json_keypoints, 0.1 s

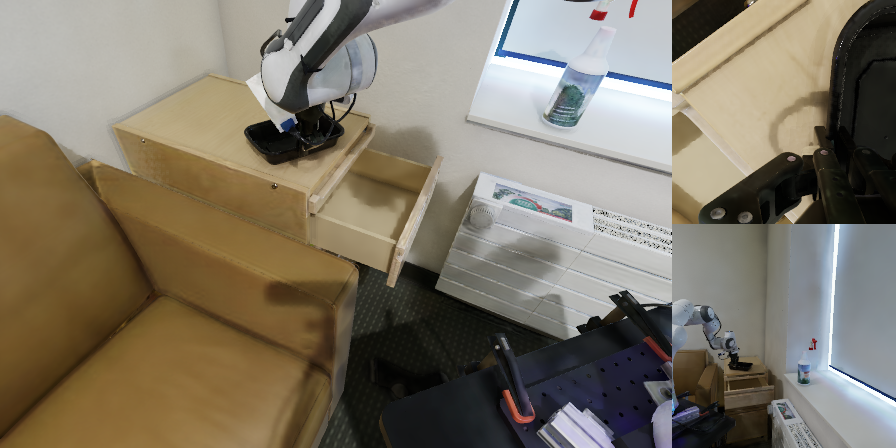R 742 250 36, 24 3 -97, 94 23 24, 10. Camera 59 421 483, 67 -26 -70, -32 -95 5
{"arm": {"points": [713.8, 246.5, 152.6, 727.9, 246.8, 32.5, 756.7, 253.7, 39.7]}}

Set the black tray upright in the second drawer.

{"arm": {"points": [713.9, 245.3, 163.3, 735.3, 250.2, 44.9, 754.1, 254.6, 50.2]}}
